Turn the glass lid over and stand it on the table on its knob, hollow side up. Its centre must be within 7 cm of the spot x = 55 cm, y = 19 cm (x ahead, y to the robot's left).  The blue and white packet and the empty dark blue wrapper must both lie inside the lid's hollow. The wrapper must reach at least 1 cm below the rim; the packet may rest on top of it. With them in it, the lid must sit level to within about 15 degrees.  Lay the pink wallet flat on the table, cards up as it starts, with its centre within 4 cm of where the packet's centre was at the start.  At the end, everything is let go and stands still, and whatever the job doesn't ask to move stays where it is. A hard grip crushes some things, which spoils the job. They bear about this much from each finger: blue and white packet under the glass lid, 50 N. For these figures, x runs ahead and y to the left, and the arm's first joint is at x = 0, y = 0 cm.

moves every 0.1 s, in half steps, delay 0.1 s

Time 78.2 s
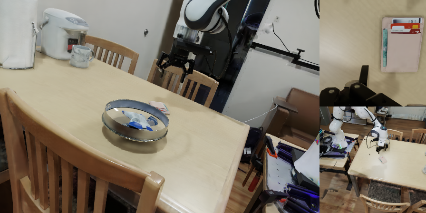C522 R529560467500600500403500476090e604427404

hold
hold
hold
hold
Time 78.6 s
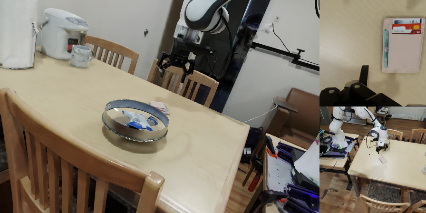C522 R530560467501600500403501476090e604427404

hold
hold
hold
hold
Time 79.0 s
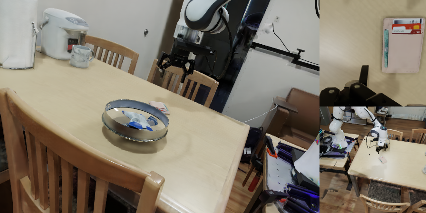C522 R530560467501600500403501476090e604427404

hold
hold
hold
hold
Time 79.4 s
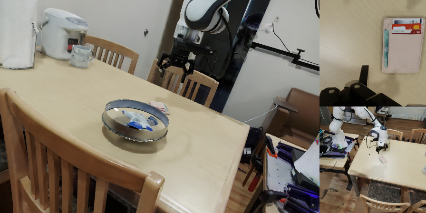C522 R530560467501600500403501476090e604427404

hold
hold
hold
hold
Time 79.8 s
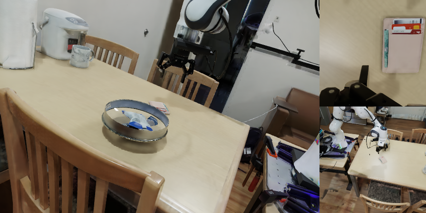C522 R530560467501600500403501476090e604427404

done
